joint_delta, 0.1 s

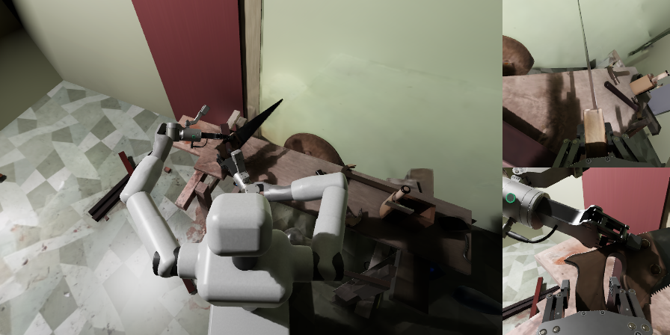R joints 82 18 -113 -101 84 -23 -53, 512 127 156, 84 54 -9, 53 -84 -5, 51. L joints -81 37 82 -50 -95 51 -51, 589 104 179, 20 -92 -34, -54 -40 74, 24. Camera -162 -29 1145, 52 3 -85, 4 -100 -1

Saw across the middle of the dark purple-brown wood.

R505529486441477495467501 L500500499501500498499476
